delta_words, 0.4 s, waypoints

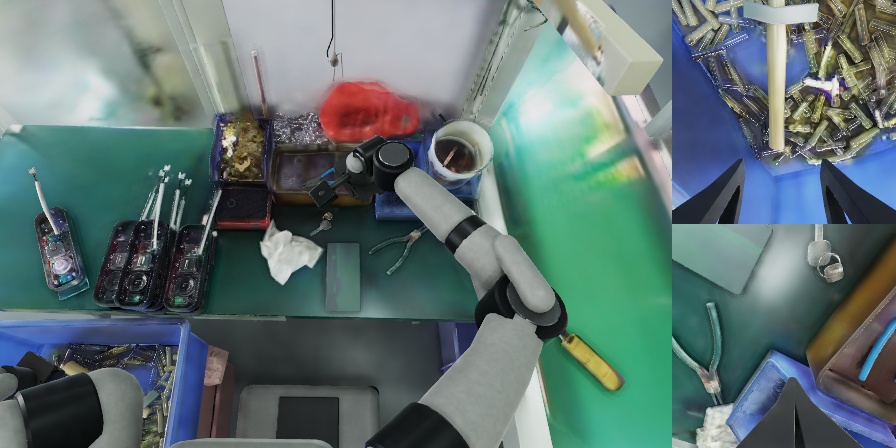R 47 731 446, 0 100 5, -54 -4 84, 0. L -562 831 61, -1 100 0, -43 0 -90, 47. Camera 1108, 0 89 46, 100 0 0

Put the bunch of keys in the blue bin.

R left 92 down 88 near 20 tipnear 3 ccw 3 open 24 L right 0 tipaway 0 open 2
